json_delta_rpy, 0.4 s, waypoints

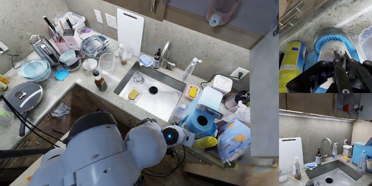R 544 -274 110, 44 -20 -88, 44 90 1, 9. Camera 247 -162 971, 35 29 -89, 64 -77 1

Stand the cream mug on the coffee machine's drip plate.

{"arm": {"position": {"x": 2.8, "y": 0.3, "z": -1.3}, "rotation": {"roll": -0.5, "pitch": 0.1, "yaw": -0.5}, "grip": 0.42}}
